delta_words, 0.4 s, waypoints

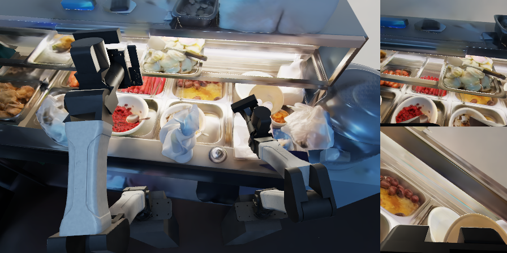R 243 692 575, -5 9 99, 85 -53 9, 7. L -197 411 459, -4 32 95, 100 -2 5, 74. Camera 842, -2 83 55, 100 2 0

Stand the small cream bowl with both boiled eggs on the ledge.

R left 18 down 17 near 60 tipnear 15 ccw 4 tipleft 1 close 7 L right 1 up 29 near 13 tipaway 5
